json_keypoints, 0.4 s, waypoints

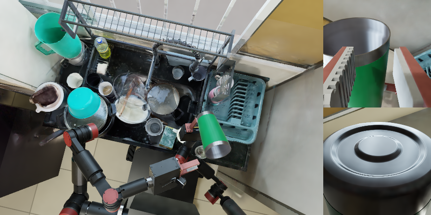R 462 -65 475, 39 -6 92, -28 94 18, 70. L 295 -43 578, 50 -83 -26, -57 -8 -82, 23. Camera 365 88 1422, 12 3 -99, 22 -97 0
{"right": {"points": [414.8, -57.5, 365.1, 474.6, -107.2, 467.0, 449.8, -22.2, 483.2]}, "left": {"points": [234.9, 56.7, 609.1, 282.2, -44.4, 560.0, 306.9, -40.8, 595.7]}}

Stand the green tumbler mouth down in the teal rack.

{"right": {"points": [414.8, -57.5, 365.1, 469.0, -88.0, 470.7, 455.3, -41.4, 479.6]}, "left": {"points": [406.6, 123.9, 542.3, 469.4, 49.4, 468.8, 502.6, 71.1, 488.6]}}
